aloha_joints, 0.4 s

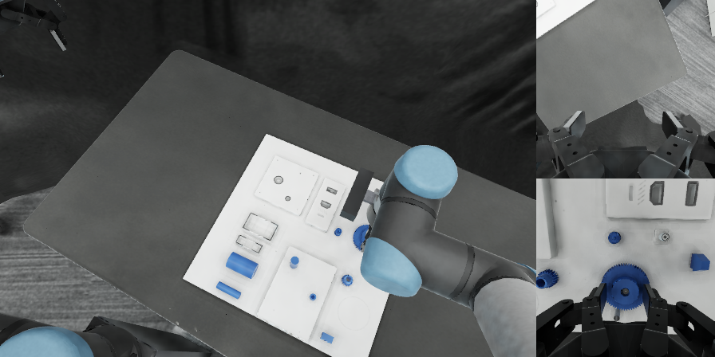R joints -178 -77 126 -139 -90 -88, 445 -101 41, -1 0 -100, 100 0 -1, 42. L joints -167 -104 100 -86 -90 133, 351 469 363, -1 0 -100, -87 50 1, 85. Camera 154 -10 766, 39 19 -90, 44 -90 0
[-2.911, -1.807, 1.750, -1.509, -1.570, 2.321, 1.00, -3.113, -1.339, 2.207, -2.432, -1.567, -1.542, 0.50]

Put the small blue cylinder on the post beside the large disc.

[-2.911, -1.807, 1.750, -1.509, -1.570, 2.321, 0.99, -3.110, -1.406, 2.219, -2.379, -1.567, -1.538, 0.50]
